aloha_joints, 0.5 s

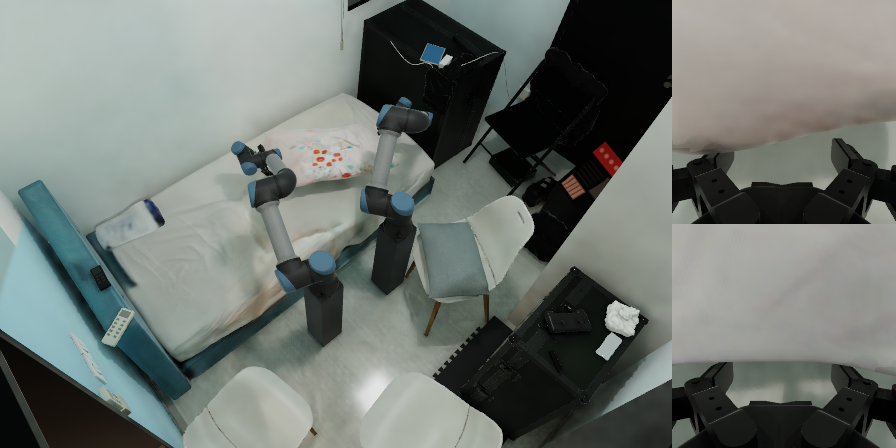R joints 125 -34 74 -106 -68 230, 554 -654 510, 9 53 -84, 94 -32 -10, 85. L joints -198 -20 48 -118 -122 88, 801 -9 521, -17 -50 -85, -96 28 3, 85. Camera -857 917 2775, 42 -36 -83, -65 -76 1
[-3.459, -0.345, 0.838, -2.053, -2.123, 1.536, 1.00, 2.179, -0.598, 1.298, -1.846, -1.191, 4.022, 1.00]

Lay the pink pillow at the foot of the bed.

[-3.511, -0.198, 0.691, -2.077, -2.129, 1.480, 1.00, 2.156, -0.440, 1.118, -1.810, -1.200, 3.997, 1.00]
